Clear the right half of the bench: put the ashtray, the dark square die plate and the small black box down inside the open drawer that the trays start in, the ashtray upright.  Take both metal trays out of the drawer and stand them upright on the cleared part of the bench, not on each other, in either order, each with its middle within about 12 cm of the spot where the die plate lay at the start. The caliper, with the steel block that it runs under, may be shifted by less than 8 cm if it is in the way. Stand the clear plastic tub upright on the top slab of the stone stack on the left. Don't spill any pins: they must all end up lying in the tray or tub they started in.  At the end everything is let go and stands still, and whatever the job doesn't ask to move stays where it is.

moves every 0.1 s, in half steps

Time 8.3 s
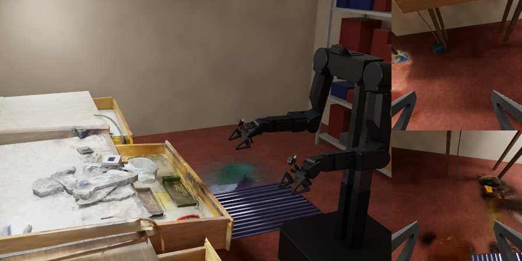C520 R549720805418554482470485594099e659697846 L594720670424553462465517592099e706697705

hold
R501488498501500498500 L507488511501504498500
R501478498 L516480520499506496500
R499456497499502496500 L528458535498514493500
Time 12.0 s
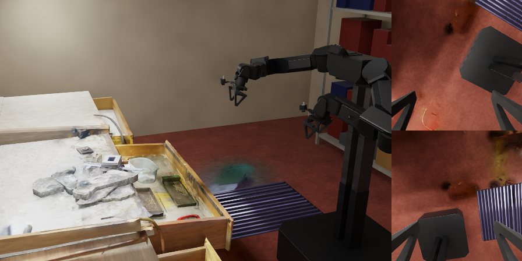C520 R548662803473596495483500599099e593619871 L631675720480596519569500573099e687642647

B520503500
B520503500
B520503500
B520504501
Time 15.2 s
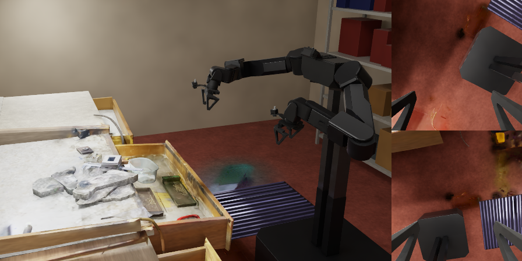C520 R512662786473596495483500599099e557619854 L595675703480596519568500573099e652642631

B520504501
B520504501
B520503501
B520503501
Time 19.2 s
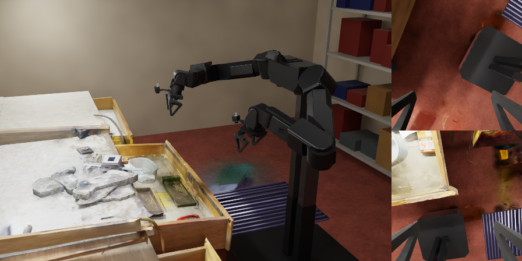C520 R468662764473596495482500598099e511619832 L552675681480596519568500574099e608642610

B520503501
B520504501
B520504501
B520504500
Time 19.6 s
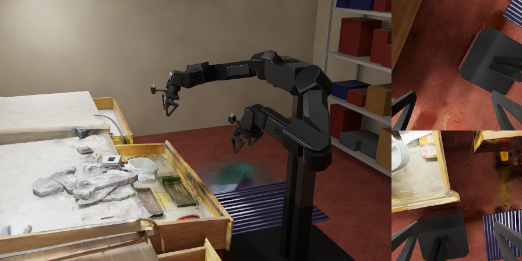C520 R463662762473596495482500598099e507619830 L547675679480596519568500574099e604642607

B520503500
B520503500
B520503501
B520503501
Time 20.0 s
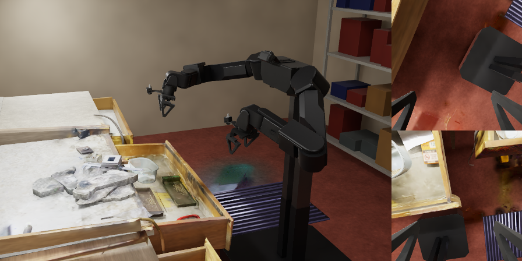C520 R459662760473596495482500598099e503619828 L543675677480596519568500574099e600642606

B520503501
B520504501
B521504501
B521504500
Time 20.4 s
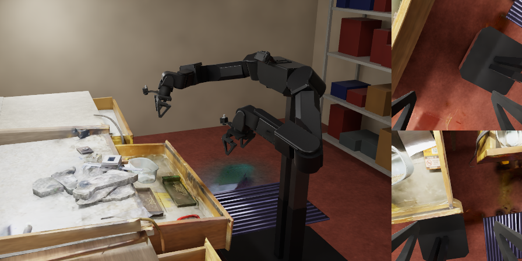C520 R454662757473596495482500598099e498619825 L538675675480596519568500574099e595642603

B521503500
B520503501
B520503501
B520503501
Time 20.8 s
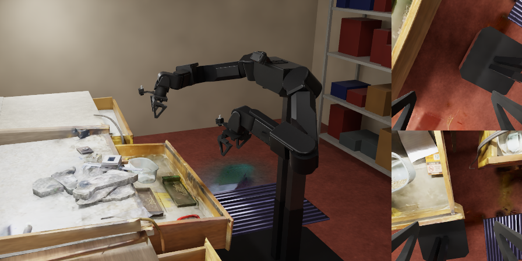C520 R450662755473596495482500598099e493619823 L534675673480596519567500574099e591642601

B520504500
B520504501
B520504501
B520503500
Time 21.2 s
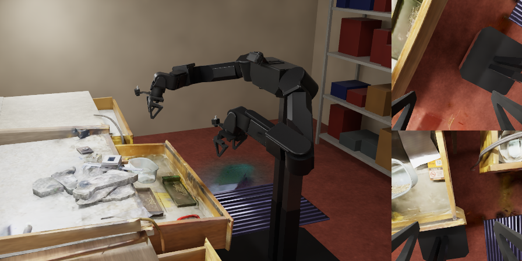C520 R445662753473596495482500598099e489619821 L530675670480596519567500574099e587642599

B520503500
B520503501
B520503501
B521504501
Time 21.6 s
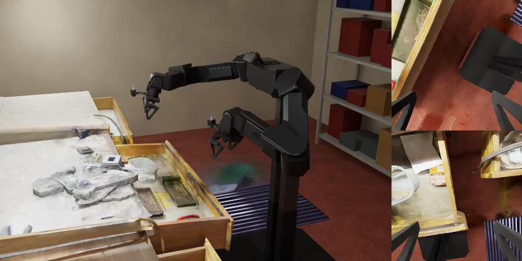C520 R441662751473596495482500598099e485619819 L526675669480596519567500574099e583642597

B521504501
B521504500
B520503500
B520503500
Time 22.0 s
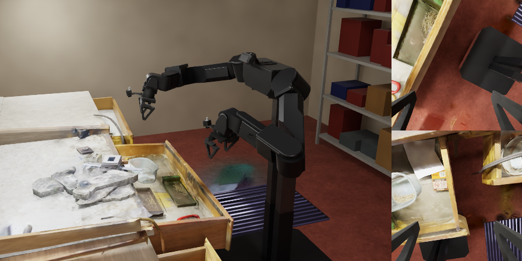C520 R436662748473596495482500598099e480619816 L521675666480596519567500574099e578642595

B520503501
B520503501
B520504501
B520504501
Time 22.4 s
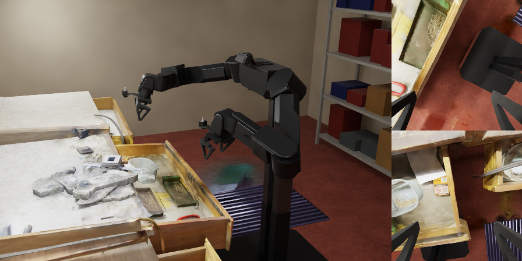C520 R432662746473596495481500598099e476619815 L517675664480596519567500574099e574642593

B520504501
B520503501
B520503500
B520503500
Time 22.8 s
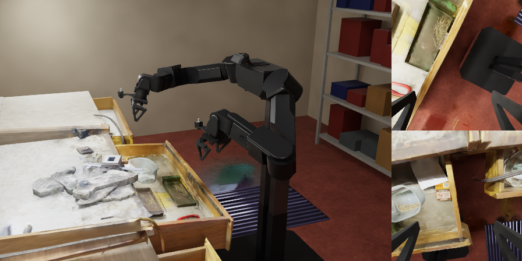C520 R428662744473596495481500598099e471619812 L513675662480596519567500574099e570642591

B520503501
B520504501
B521504500
B521504500
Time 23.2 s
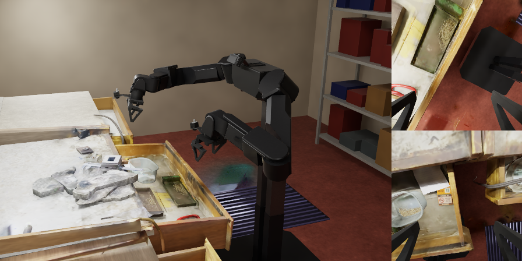C520 R424662742473596495481500598099e467619810 L508675660480596519567500574099e566642588

B521503501
B520503501
B520503501
B520503500
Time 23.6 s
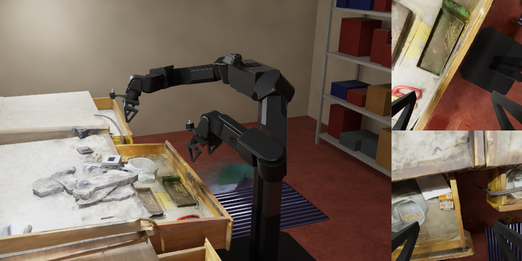C520 R419662739473596495481500598099e462619808 L503675657480596519567500574099e561642586

B520503501
B520504501
B520504501
B520504500
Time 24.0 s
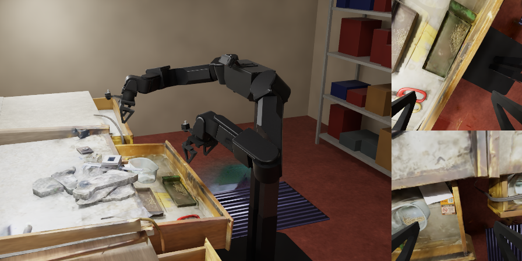C520 R414662737473596495481500598099e457619805 L499675655480596519567500574099e556642584

B520503500
B520503501
B520503501
B520503501
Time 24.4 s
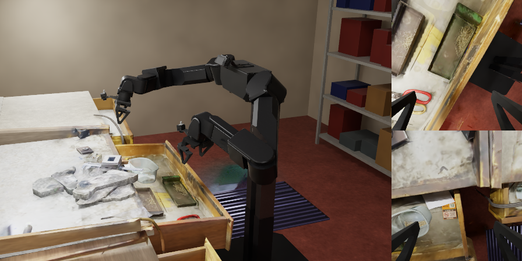C520 R410662734473596495481500598099e453619803 L495675653480596519567500574099e552642582

B521504501
B521504500
B521504500
B520503501
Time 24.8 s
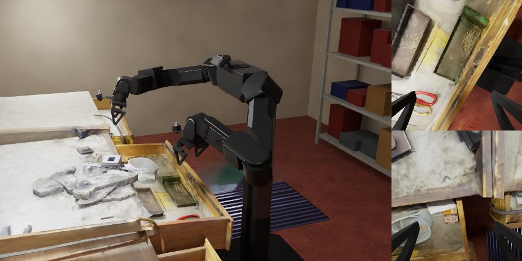C520 R405662732473596495481500598099e448619801 L490675651480596519567500574099e548642579

B520503501
B520503501
B520503500
B520504500
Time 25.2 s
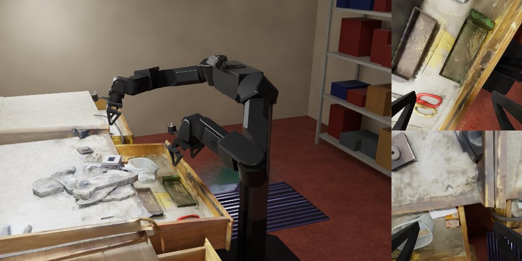C520 R401662730473596494481500598099e444619798 L486675648480596519567500574099e544642577

B520504501
B520504501
B520503501
B520503500
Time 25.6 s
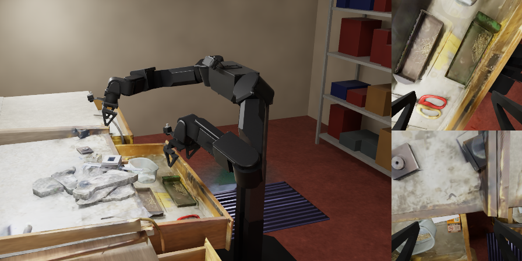C520 R397662728473596494481500598099e440619796 L482675646480596519567500574099e540642575

B520503500
B520503501
B521504501
B516503500
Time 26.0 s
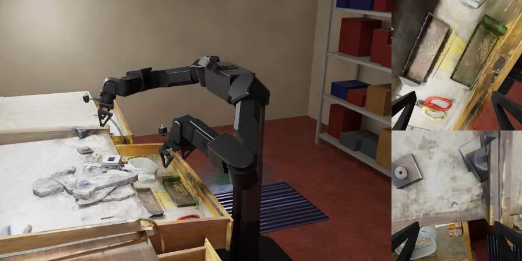C520 R392662725473596494481500598099e435619794 L477675644480596519567500575099e535642573

B511503500
B506502500
hold
hold
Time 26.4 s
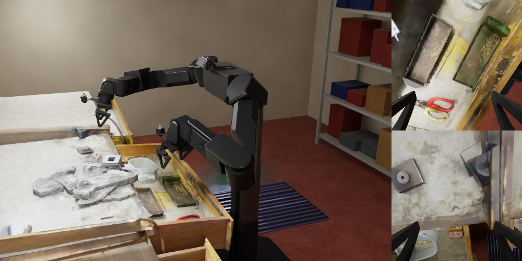C520 R390662724473596494481500598099e433619793 L476675643480596519567500575099e533642572

hold
L496492509
L492484521497502501500
L480488559496506505495e410476513
L474496591493512506495
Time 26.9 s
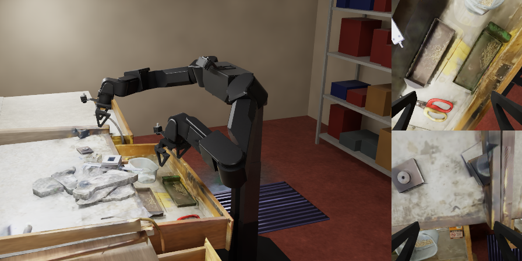C520 R390662724473596494480500598099e433619793 L473674645479596516564501577097e527640573

L473510622492522505486
L470518636491524507489
L467522637486524508482e320468609
L462526629484522509488e335462626
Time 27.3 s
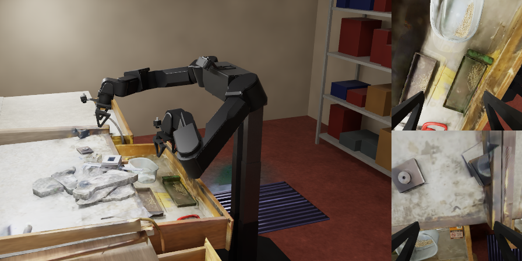C520 R390662724473596494480500598099e433619793 L467678673475596513574510567074e491638592

L454530622481520510482
L454536622483516506489
L455544613485512505486e410486635
L450546603488510508493e428480627
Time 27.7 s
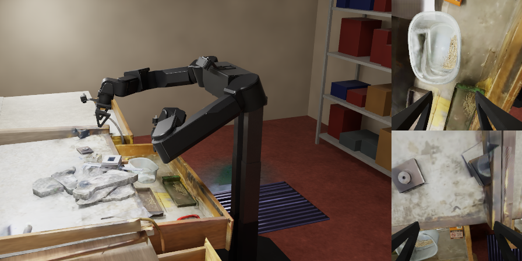C520 R390662724473596494480500598099e433619793 L459685697471595508580520556054e470635616

L460548562490504505494
L470550529493500502500
L483534504e493494519
L496520499e494492511
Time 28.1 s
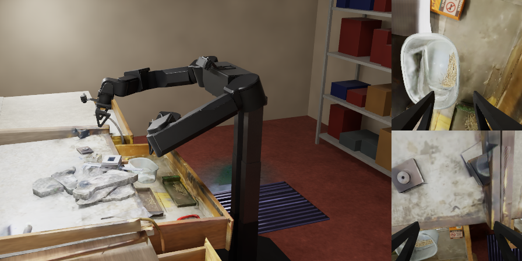C520 R390662724473596494481500598099e433619793 L455692703470595505581522555050e465634626

L500504500
L494494504
L494496504
L494496504
L495496502
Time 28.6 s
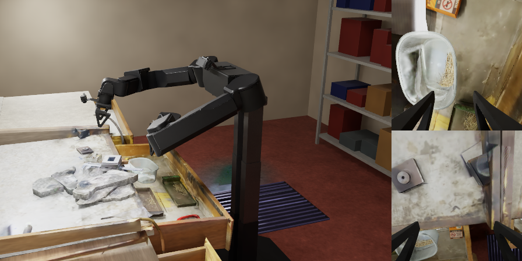C520 R390662724473596494481500598099e433619793 L455692704470595505581522554050e465634627

L496498499
hold
hold
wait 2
L495516502
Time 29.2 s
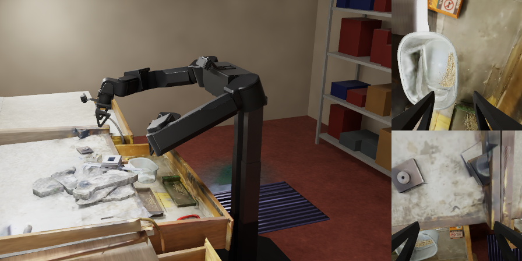C520 R390662724473596494481500598099e433619793 L454692704469595505581523554050e465634627

L490534503
L490554503499496497500
L495562502e497510520
L501566503e497510518
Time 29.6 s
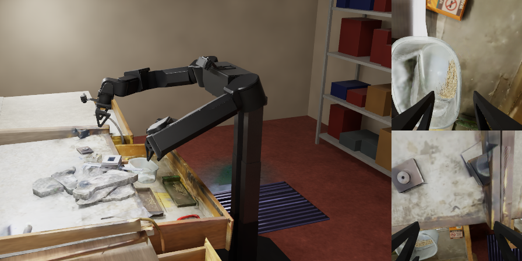C520 R390662724473596494481500598099e433619793 L451701705469595505580523555050e465636629

L498556495
L492540493
L500538494
L508528496501498496460
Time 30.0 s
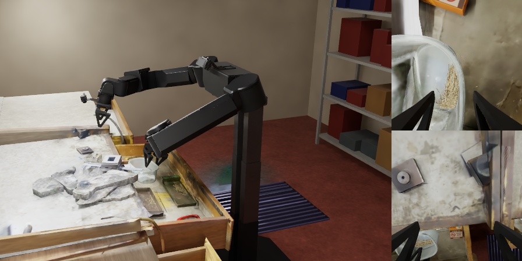C520 R390662724473596494481500598099e433619793 L449707704468595504580525555043e465637630

L510518495501498496460
L510510497501498496463
L511508498500500496484
L511508500
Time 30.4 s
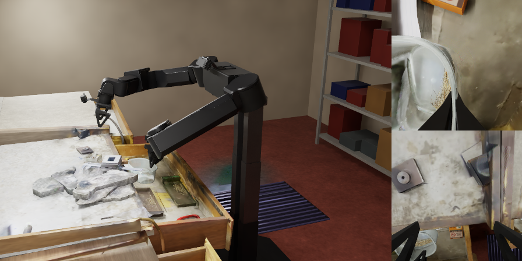C520 R390662724473596494481500598099e433619793 L449707704468595504580524555002e465638630

L510508497
L509508499
L509486499
L509464499
L508442501
